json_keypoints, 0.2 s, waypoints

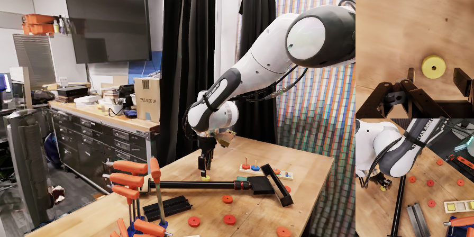R 631 -184 34, 0 0 -100, -35 94 0, 52. Camera 153 463 475, 68 -69 -25, -72 -70 -2
{"arm": {"points": [631.6, -183.8, 154.3, 643.7, -217.9, 34.3, 618.4, -150.1, 34.3]}}

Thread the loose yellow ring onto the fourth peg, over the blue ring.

{"arm": {"points": [629.3, -182.4, 154.2, 641.0, -216.3, 34.1, 615.6, -149.0, 34.2]}}
